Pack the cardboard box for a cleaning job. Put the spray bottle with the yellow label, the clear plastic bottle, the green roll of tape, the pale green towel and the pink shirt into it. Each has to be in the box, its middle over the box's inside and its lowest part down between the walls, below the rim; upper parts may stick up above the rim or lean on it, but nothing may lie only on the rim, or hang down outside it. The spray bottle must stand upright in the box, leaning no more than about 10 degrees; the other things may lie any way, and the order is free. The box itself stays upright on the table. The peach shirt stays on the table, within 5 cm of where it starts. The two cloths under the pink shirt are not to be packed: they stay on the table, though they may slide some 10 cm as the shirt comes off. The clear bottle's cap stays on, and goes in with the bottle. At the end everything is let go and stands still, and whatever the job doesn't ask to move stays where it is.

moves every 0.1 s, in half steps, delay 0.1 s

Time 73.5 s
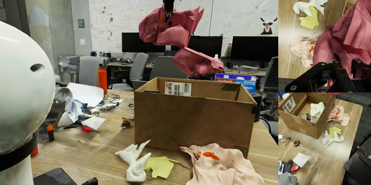C515 R526481419506599516514483598017e458421306

R621506679510536500490
R619522676512536499490
R618540671510536497490
R604582649504526499490
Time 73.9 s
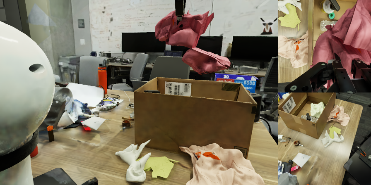C515 R540481440507598520530478593017e471426325

R590616627499518498490
R570648597494510499490
R555664576493508498490
R543670558490506497490
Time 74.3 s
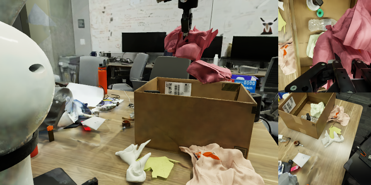C515 R549497455506598520537479591017e481436340

R536670548490506497490
R533668540492504496490
R532670539491504494490
R528666534491504494490
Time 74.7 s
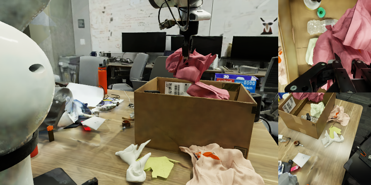C515 R552521461504599517538483591017e486445348

R527662530491504494490
R525642526492504493490
R522626523494504492490
R521612522494502492490
